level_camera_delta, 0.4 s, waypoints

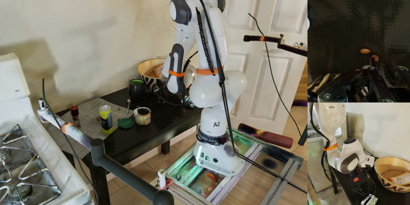R 46 810 1373, -19 92 36, -88 0 -48, 24. Camera 859, 0 52 85, 100 0 0

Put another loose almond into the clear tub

R492528524502498502499
